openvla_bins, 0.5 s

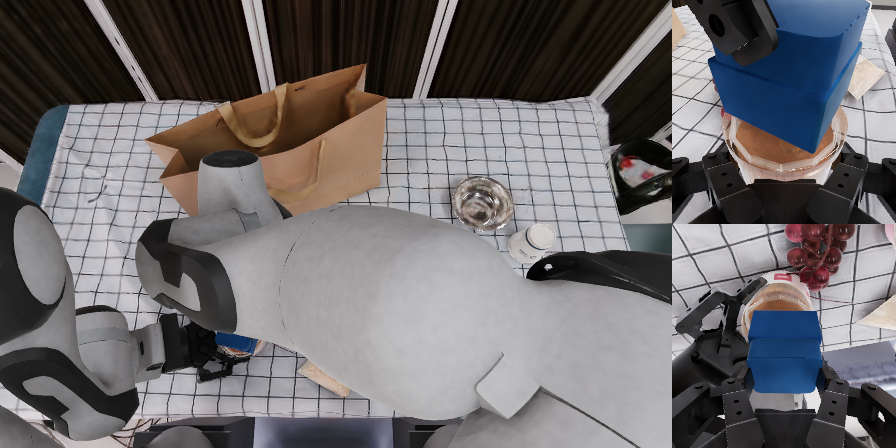R -172 177 713, -12 80 59, 97 22 -10, 53. L -184 219 807, 83 -4 55, 27 89 -36, 72. Camera 860, 0 -37 -93

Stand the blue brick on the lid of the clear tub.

128 128 128 129 127 128 239 128 128 128 128 128 128 96
